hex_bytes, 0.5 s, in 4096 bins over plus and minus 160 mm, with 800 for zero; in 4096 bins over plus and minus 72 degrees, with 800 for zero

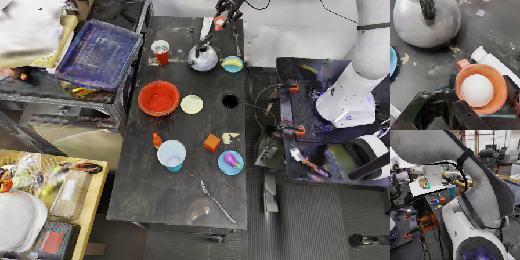R 108 855 1000, -58 71 -40, -58 -1 81, 59. Camera 943, -1 90 45, 100 1 0

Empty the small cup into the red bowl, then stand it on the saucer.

8058027FC803800802C74
